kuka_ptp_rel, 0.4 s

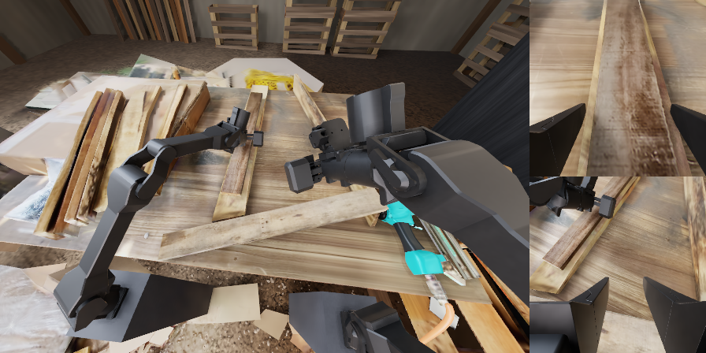R joints 20 69 66 -43 -4 -4, 316 -181 229, 63 31 -72, 44 -90 0, 35. L joints -28 147 121 -14 -20 -17, 613 51 45, 79 -3 -61, -3 -100 1, 86. Camera 49 -88 536, 58 5 -81, 9 -100 0

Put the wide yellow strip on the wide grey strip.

R: GRIP(35.5)
L: PTP_REL {A1 -0.18, A2 -3.33, A3 0.08, A4 -3.45, A5 -0.16, A6 -0.20}
L: GRIP(85.6)
